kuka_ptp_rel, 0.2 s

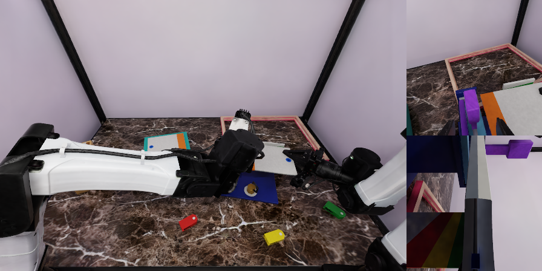R joints 1 100 14 86 -58 -90, 317 -274 152, 59 81 0, 0 -1 100, 5. L joints -74 118 93 0 -49 -19, 282 -99 237, 89 -35 -29, -37 -93 0, 40. Camera -89 1 581, 76 1 -65, 0 -100 -1

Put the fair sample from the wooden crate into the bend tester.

R: GRIP(0.0)
L: PTP_REL {A1 -0.02, A2 0.05, A3 0.09, A4 -0.03, A5 -0.02, A6 -0.01}
